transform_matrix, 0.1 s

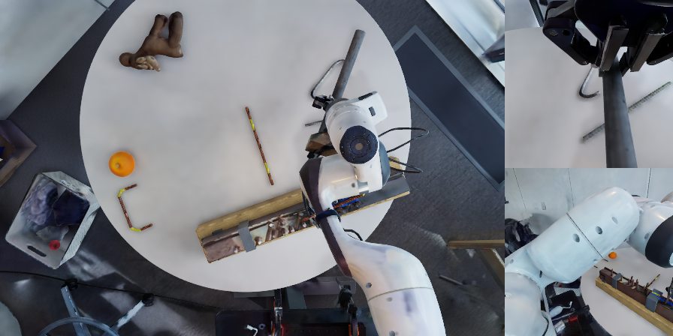R 809 22 98, 28 -7 -96, -29 -96 -2, 27. Camera 757 231 1100, -13 1 -99, 1 -100 -1
matrix: 0.915 -0.289 0.282 0.809 -0.281 -0.957 -0.070 0.022 0.290 -0.016 -0.957 0.098; gripper: 0.027

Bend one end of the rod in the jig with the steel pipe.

matrix: 0.811 -0.534 0.240 0.778 -0.511 -0.845 -0.155 0.007 0.285 0.003 -0.958 0.097; gripper: 0.000
